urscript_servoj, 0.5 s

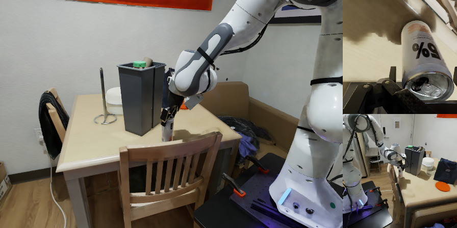R joints 18 9 -5 -141 9 166 -17, 537 120 118, 26 9 -96, -34 94 0, 75. Camera -55 641 525, 67 -61 -42, -66 -75 5
servoj([0.3154, 0.1531, -0.0862, -2.4652, 0.1599, 2.9022, -0.2888])
rq_move(37)

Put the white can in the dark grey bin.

servoj([0.3180, 0.1475, -0.0903, -2.4632, 0.1512, 2.8867, -0.2813])
rq_move(95)
